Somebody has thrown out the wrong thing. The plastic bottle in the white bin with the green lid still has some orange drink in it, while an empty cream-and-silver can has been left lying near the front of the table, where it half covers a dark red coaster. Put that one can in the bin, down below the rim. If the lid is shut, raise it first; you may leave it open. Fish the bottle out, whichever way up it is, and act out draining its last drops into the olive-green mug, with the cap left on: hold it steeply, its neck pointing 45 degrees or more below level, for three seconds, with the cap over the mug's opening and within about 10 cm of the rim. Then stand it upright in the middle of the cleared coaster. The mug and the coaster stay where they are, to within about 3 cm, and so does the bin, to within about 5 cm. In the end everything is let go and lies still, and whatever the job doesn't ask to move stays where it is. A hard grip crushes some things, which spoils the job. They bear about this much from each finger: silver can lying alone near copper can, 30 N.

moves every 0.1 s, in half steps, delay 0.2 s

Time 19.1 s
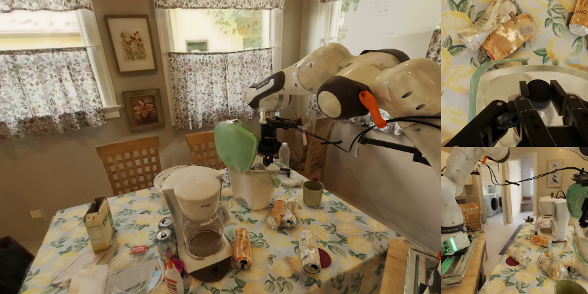C522 R547604473492594466412477458030e584515384

R512478486
R510480488
R510480488
R509480489
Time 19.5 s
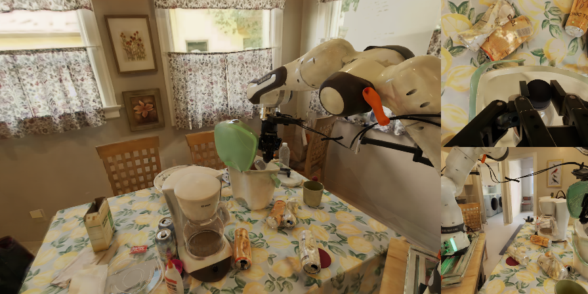C522 R548603473492594466412477458030e585513384

R506482490
R503486490
R502494491
R501500493
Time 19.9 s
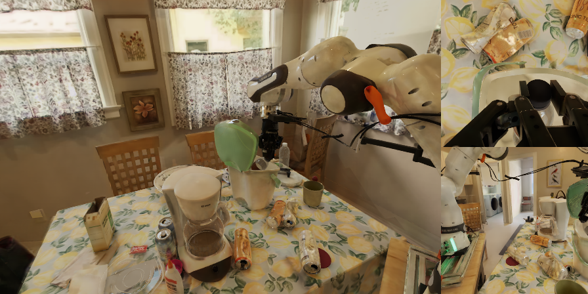C522 R549600472492594466412478459030e585512383

R500506497
R500506500
R499504504
R499502507
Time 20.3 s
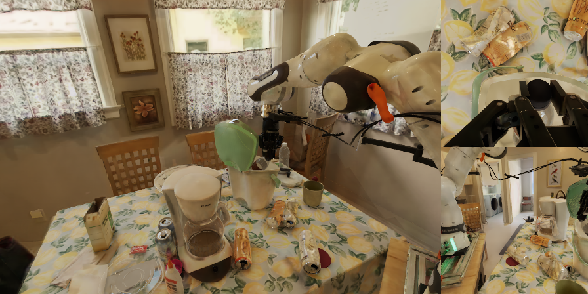C522 R549600470492593465412477459030e586511382

R499502507
R499502507
R499502507
R498502506
R498502506
R499502504
hold
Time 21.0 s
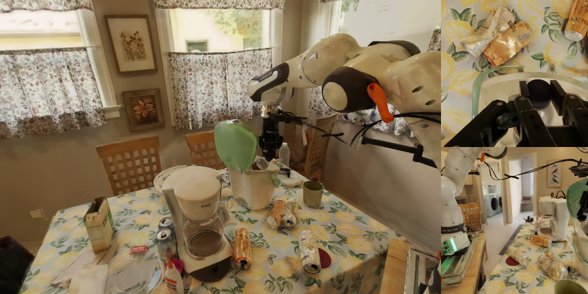C522 R549600471492594466412478459030e585511382

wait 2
R513494503504500517490
R527488505507500532490
R544478504511502552490
R558466497511504567490
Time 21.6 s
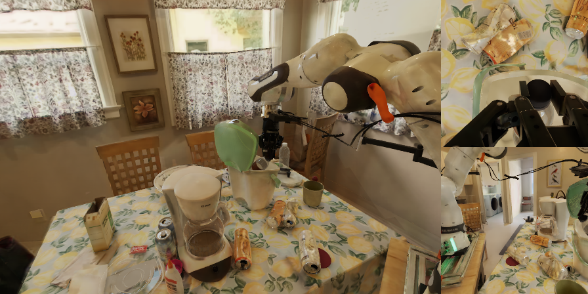C522 R550600473490594468412477458030e588509381

R565458492512504576490
R563454485514504580490
R554458483519504579490
R545462484523506578490
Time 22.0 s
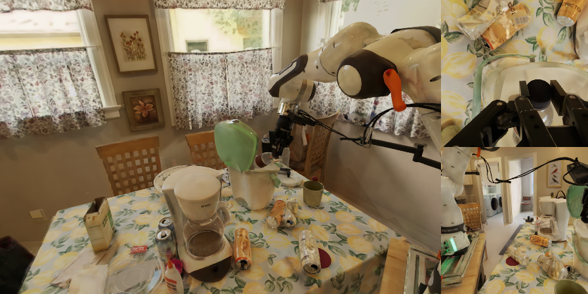C522 R561597476462589474422454457030e596502379

R536474486529512574490
R530484489534516571490
R531498495541522566490
R534508497545524562490
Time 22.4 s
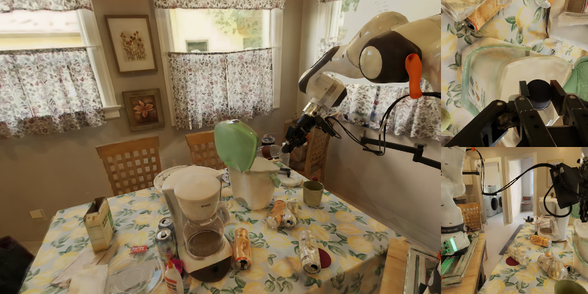C522 R570595476432572486440434454030e607497377

R547524500550526556490
R561534505555526552490
R576548509562526547490
R585558514567524544490
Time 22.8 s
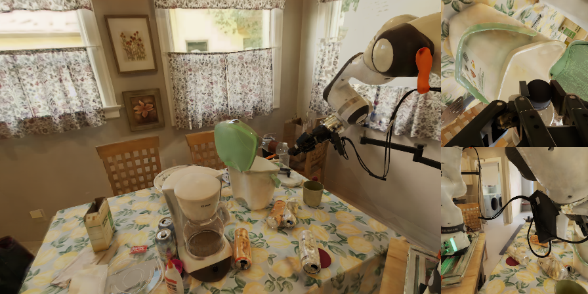C522 R577600477414551508453430446030e613496378

R584570516574522539490
R581580519578522535490
R574590521583520529490
R570596520587520524490
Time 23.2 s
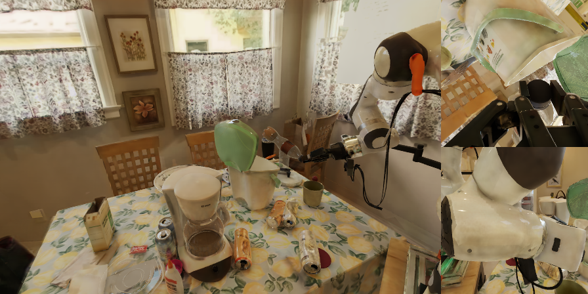C522 R590611477409529531458442430030e619502385

R558584521580518521490
R550570524569516517490
R534538529549512513490
R518510531533508510490
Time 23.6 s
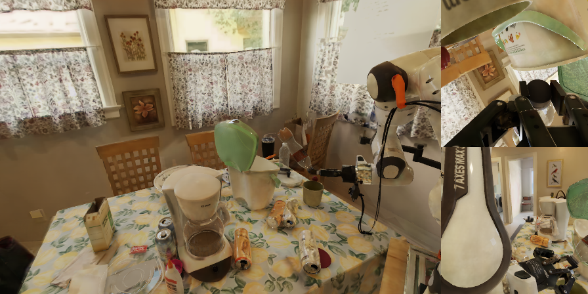C522 R598625475411509544456463418030e624514396

R508488531522504508490
R504474529516504506490
R504472527513504506490
R506476521512504508490
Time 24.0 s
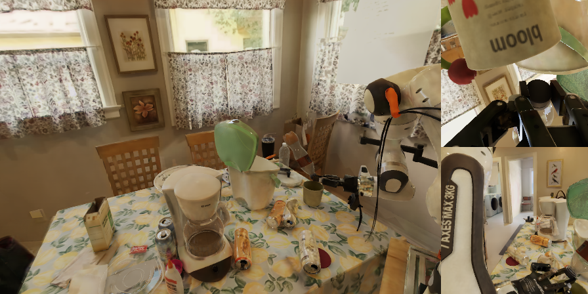C522 R601631476412502547455472415030e628523401

R505482515509504505490
R506490508506504505490
R505498504
hold
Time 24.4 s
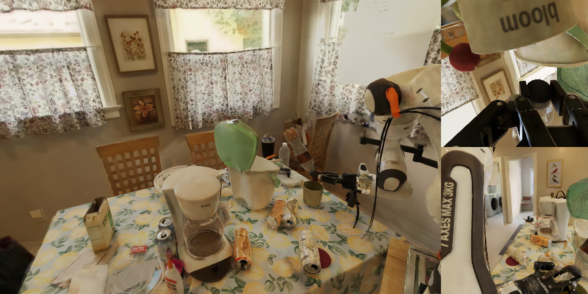C522 R601628479412497548454475415030e628523401

R500504500
R498504499
hold
hold
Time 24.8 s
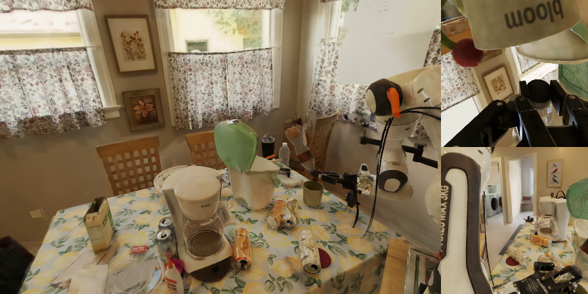C522 R602628479413496549453476415030e629524401

hold
hold
hold
hold
hold
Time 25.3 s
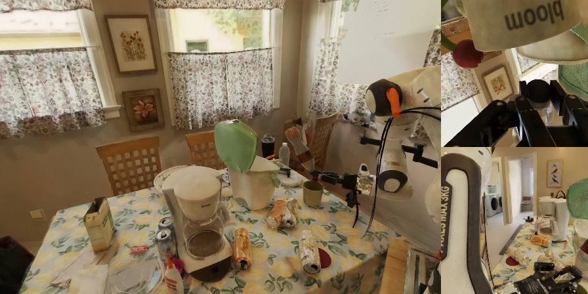C522 R602628479413496549454476415030e629524402

hold
hold
hold
hold
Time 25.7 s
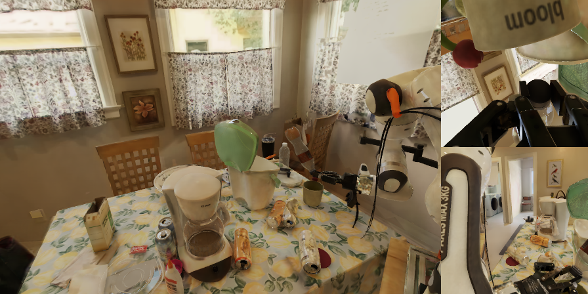C522 R602628479413496549454476415030e629524402

hold
hold
hold
hold
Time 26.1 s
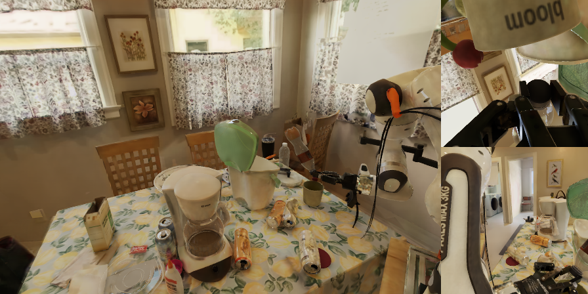C522 R602628479413496549454476415030e629524402

hold
hold
hold
hold
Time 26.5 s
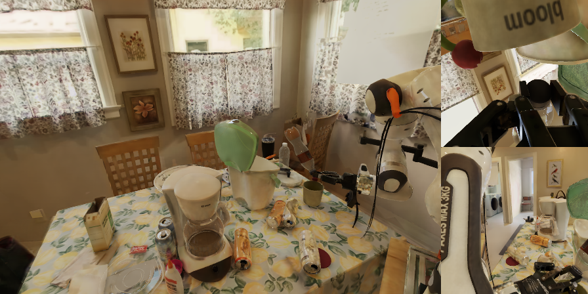C522 R602628479413496549454476415030e629524402

hold
hold
hold
hold
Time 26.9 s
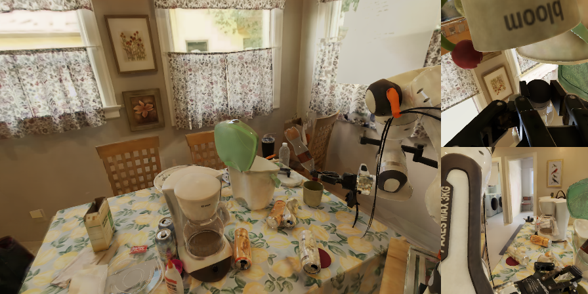C522 R602628479413496549454476415030e629524402

hold
hold
hold
hold
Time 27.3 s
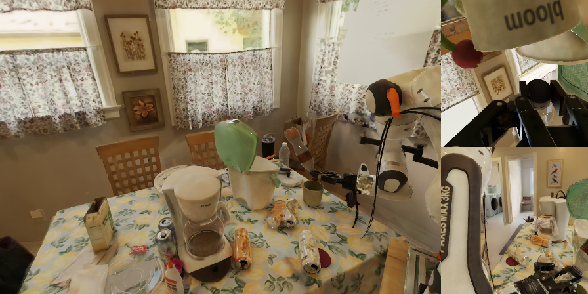C522 R602628479413496549454476415030e629524402

hold
hold
hold
hold
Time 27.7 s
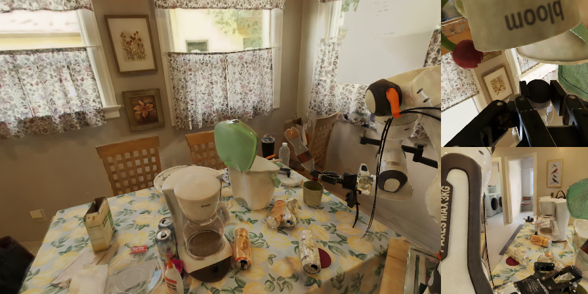C522 R602628479413496549454476415030e629524402

hold
hold
hold
R482484500479506503490
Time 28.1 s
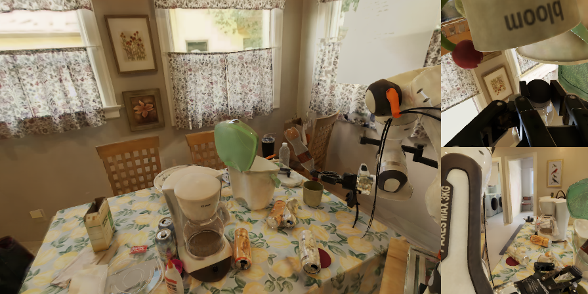C522 R602628479413496549454475415030e628523401

R460468500459512508490
R439448501438520511490
R422424499427524512490
R416408491420528511490
R417400480419530512490
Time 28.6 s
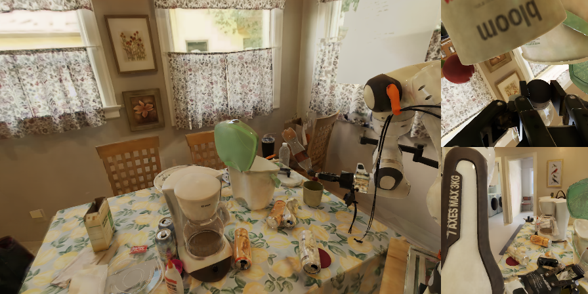C522 R596626481415505553451453426030e624516396

R430400464417534511490
R443404449419536512490
R462408428418536509490
R473410414423536508490
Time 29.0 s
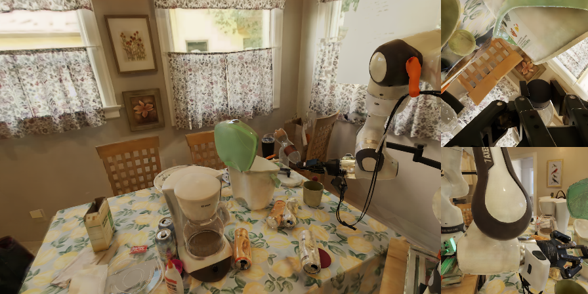C522 R584615481422525557447426460030e618499381

R490412394424534503490
R501414375425532502490
R508416367428528499490
R510416364432526497490
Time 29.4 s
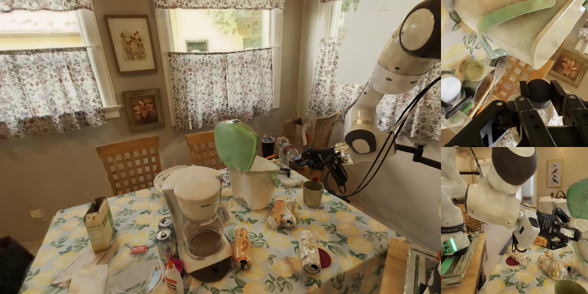C522 R580606470431546555446416503030e618486360

R504424372439520495490
R504442403460514495490
R501448409461512493490
R495452404457508492490
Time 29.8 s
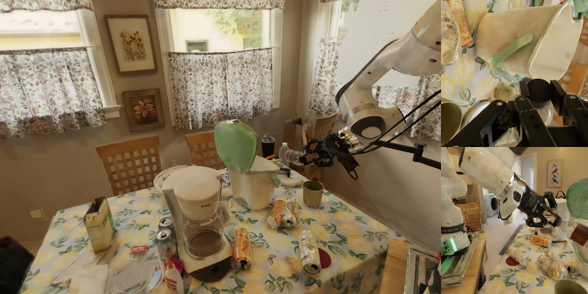C522 R579596453436564543448423537030e623480340

R487450392447506492490
R470444380441502492490
R460440374438498492490
R453448376437494494490
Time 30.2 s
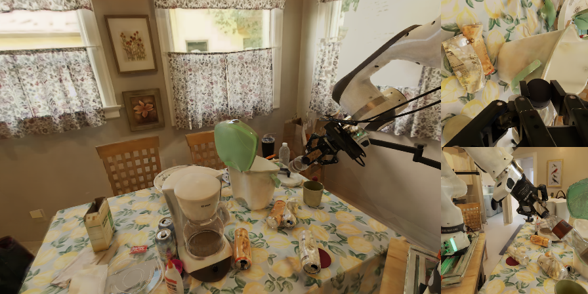C522 R575591440438574525447437556030e626479327

R449460383437490491490
R438474397438486492490
R426486411438482492490
R414500425439480495490
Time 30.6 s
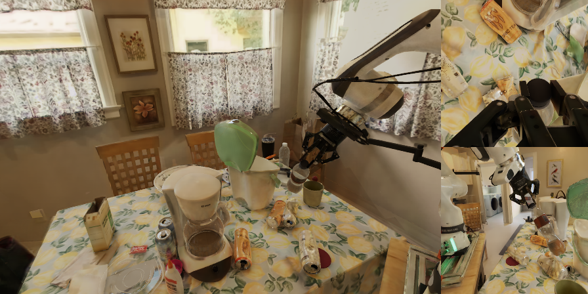C522 R566585420438578495443459571030e627480320

R404512431439476495490
R396524438439474495490
R389530442437472497490
R406558459449476498490
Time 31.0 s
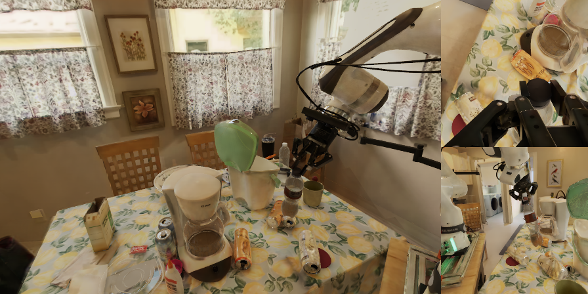C522 R554585405441572465435482574030e623479328

R420582477459482499490
R449590496473490501490
R466586506485494503490
R478552513493498505490
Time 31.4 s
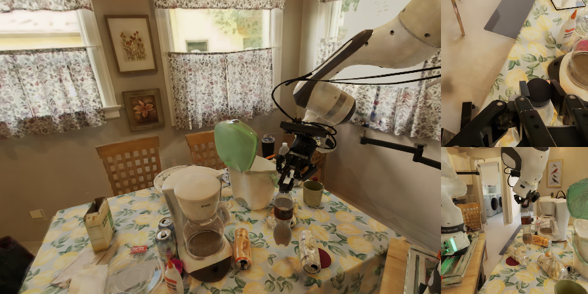C522 R543595397447563444427501569030e616481345

R483524517
R483502520503500505490
R486492520506500505490
R486492517506500505490
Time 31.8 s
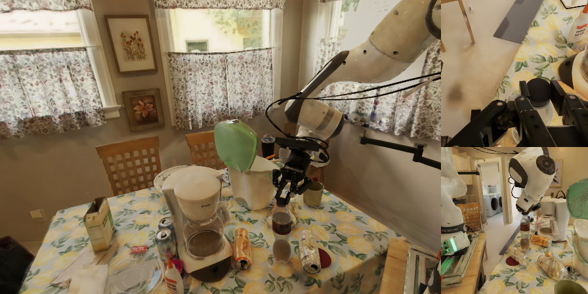C522 R542603396448560440427505568030e612484354

R488494514506500505490
R491496511
R495498506
R497500503
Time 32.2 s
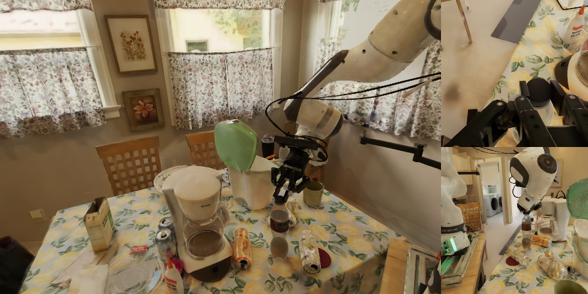C522 R541602398447560441427502568030e612484354

hold
hold
hold
hold
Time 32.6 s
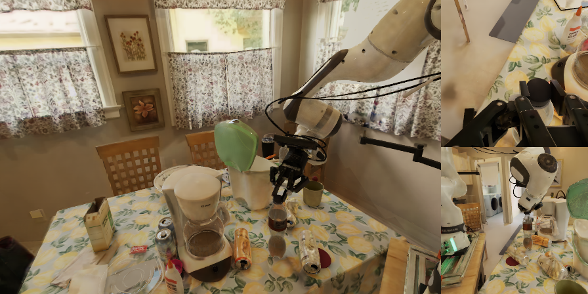C522 R540602399446561441427501568030e612484354

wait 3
R501506498
R500512500
R500514500
R500520500
R501522498
R501520498
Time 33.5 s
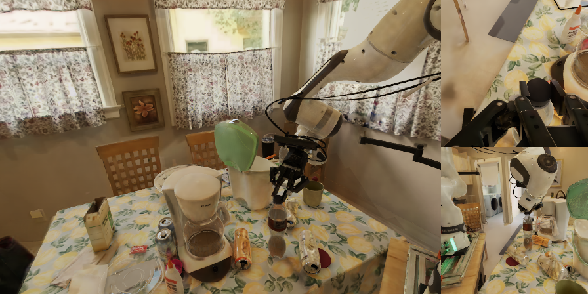C522 R540603399446561442427501568030e612484355

R501522498
R501522498
R500520497
R500520497
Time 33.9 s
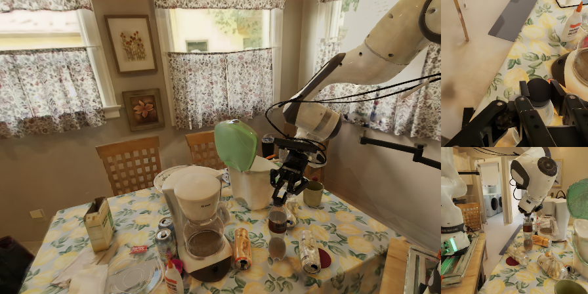C522 R540605399446561442427501568030e611484356

R500522497
R500520497
R500514497
R501512498
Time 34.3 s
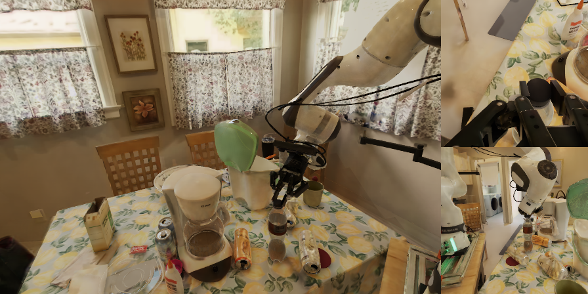C522 R540607399446561442427501568030e611485357

R501512498
R501512498
R501512498
R501512498
R500500500
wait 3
R500500500500500500530
R500500500500500500530
R500500500500500500530
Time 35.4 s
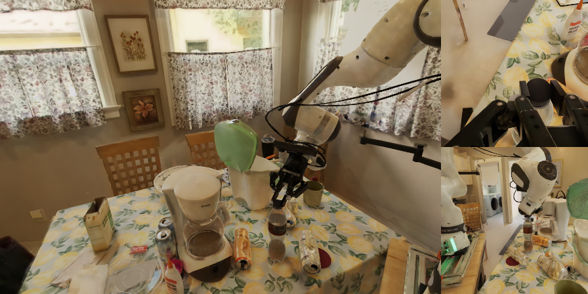C522 R540607399446561442427500568030e610485357

R500498500500500500522
R499496502500500500514
R499494502502500501505
R499494502
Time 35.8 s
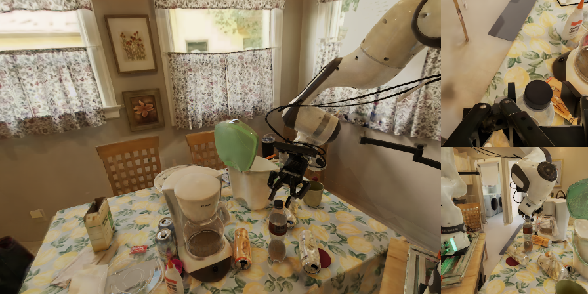C522 R540608399446560441427501568059e610485358

R499494502
R499494502
R499496502
R500496500
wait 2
R517480517
R532464533
R565492547498494499523
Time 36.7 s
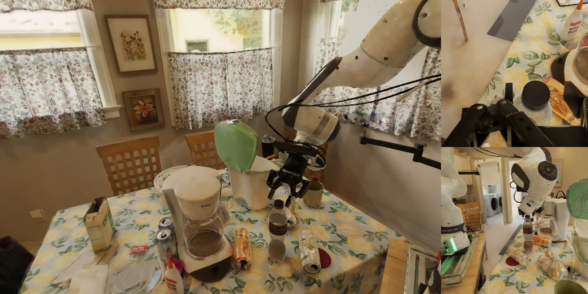C522 R540607400446561442427500568059e611485358

R592526552500484497523
R606578545498470496519
R607620538498460496511
R601648533497448495500
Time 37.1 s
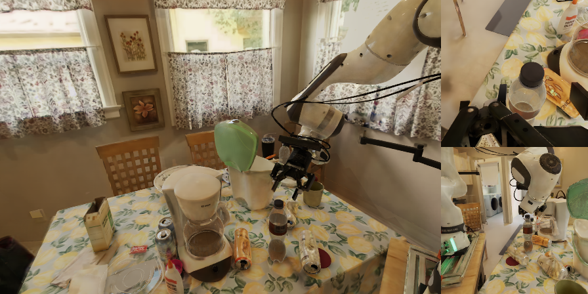C522 R549607407448563443425497566080e611487361

R596660532497440495500
R592660534497438495500
R591656538495442496500
R578630535495452496500
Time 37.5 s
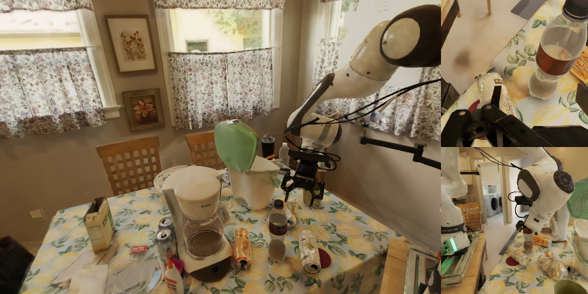C522 R563627411465566434411498545082e608495375

R568608531495462496500
R546568523496476499500
R531538516496484499500
R521516510496490499500
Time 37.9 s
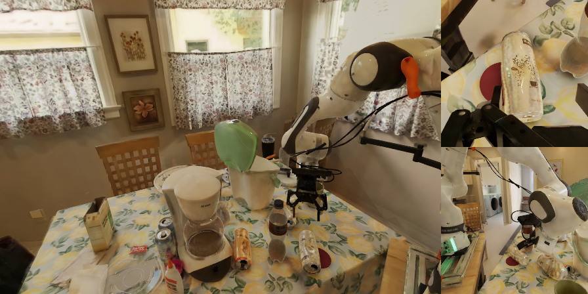C522 R572644415479566428404499527082e604506387

R519506506497494497500
R517502501497494497500
R518502497496494499500
R515502497494496498500
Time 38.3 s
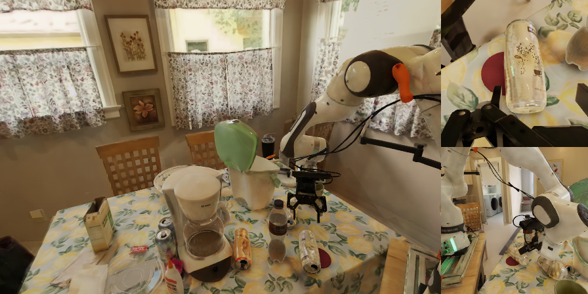C522 R573646416480567428403499525082e603509389

R510502498
R504504498
hold
hold
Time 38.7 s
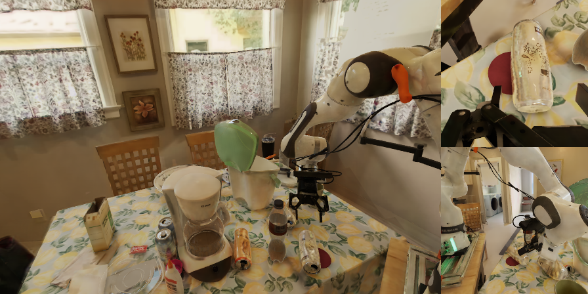C522 R575646416482566427403500524082e603510390

R496500499
R496498499
R496496499
hold
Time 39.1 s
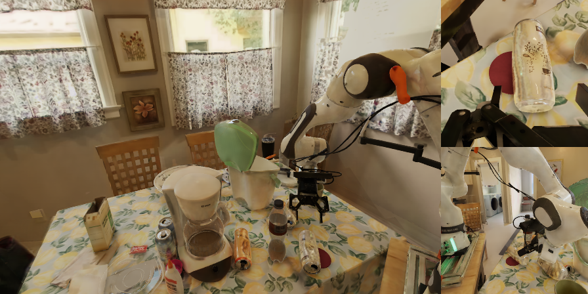C522 R575646416482565426403500523082e603511390

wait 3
R499518492
R497536485
R495556475
R495568472
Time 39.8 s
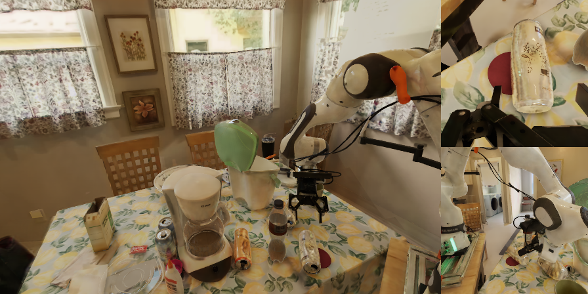C522 R574647415483565426403500523082e603511391

R494568474
R492560475
R493548478506502502500
R491538482506502502500
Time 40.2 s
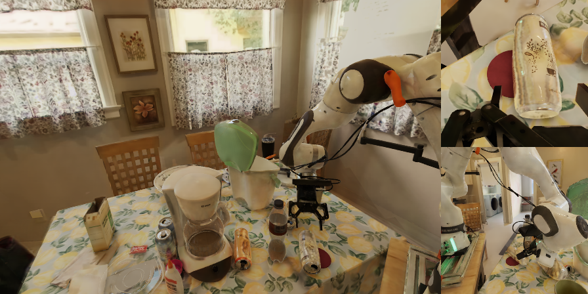C522 R574654412484564425403502522082e602514393

R492530485507504504500
R492526488506504505500
R490526487506504505500
R492528485505504504500
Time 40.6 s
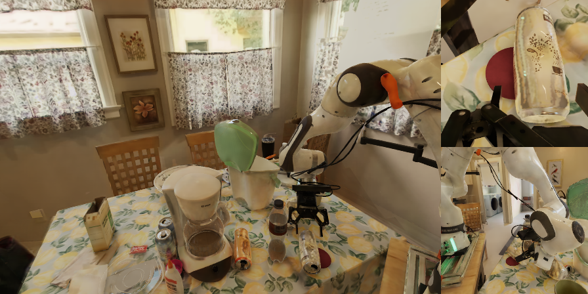C522 R574658410484564425403502522082e601516394

R490530484505504504500
R490528487505504504500
R491522489505504504500
R492518494505504504500
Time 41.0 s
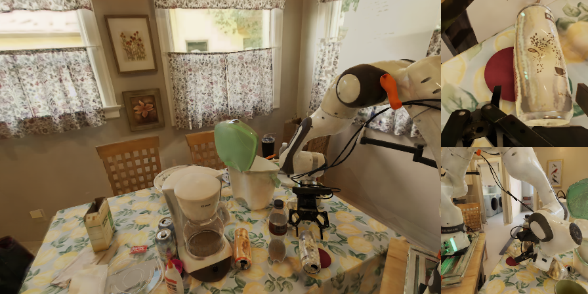C522 R574660408484564425403502522082e601517394

R493514496505504504478
R493514496505502504478
R493514496505502504482
R495512496506502502491
